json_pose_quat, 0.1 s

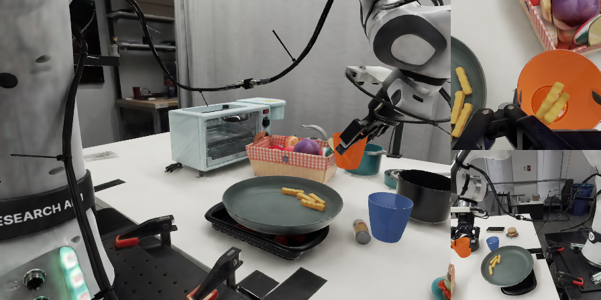R 642 -65 139, 10 61 -79, 99 -16 0, 74. Camera -64 -374 335, 67 70 -26, 72 -69 -3
{"arm": {"position": [0.642, -0.065, 0.139], "rotation": [0.212, -0.721, -0.612, -0.246], "gripper": 0.074}}

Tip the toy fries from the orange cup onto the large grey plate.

{"arm": {"position": [0.642, -0.064, 0.138], "rotation": [0.213, -0.722, -0.611, -0.245], "gripper": 0.034}}
